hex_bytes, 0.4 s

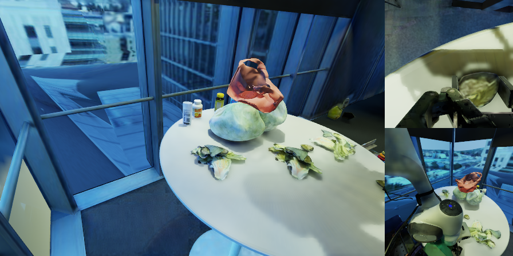R 673 434 447, 1 100 1, -79 1 -61, 54. Camera 444, 2 48 88, 100 -5 0

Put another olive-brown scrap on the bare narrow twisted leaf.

69271160380080080064F
